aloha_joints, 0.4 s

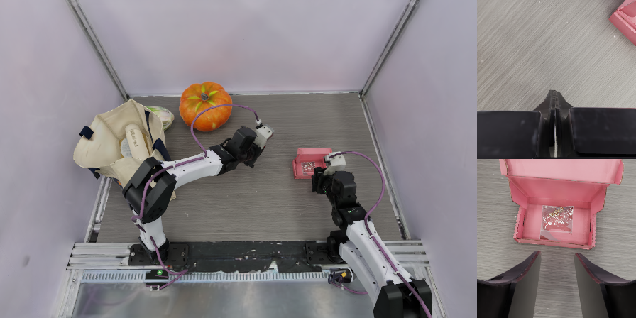R joints 9 37 11 0 2 1, 259 -273 90, 89 9 -44, 10 -99 1, 40. L joints -46 104 69 -4 -3 1, 342 -41 106, 56 -53 -64, -71 -70 -4, 0. Camera -168 12 962, 50 1 -87, -1 -100 -2
[-0.798, 1.821, 1.212, -0.077, -0.044, 0.022, 0.00, 0.150, 0.650, 0.191, 0.007, 0.039, 0.019, 0.45]

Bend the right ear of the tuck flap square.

[-0.798, 1.822, 1.219, -0.080, -0.045, 0.021, 0.00, 0.545, 0.832, 0.297, 0.093, 0.514, 0.235, 0.46]
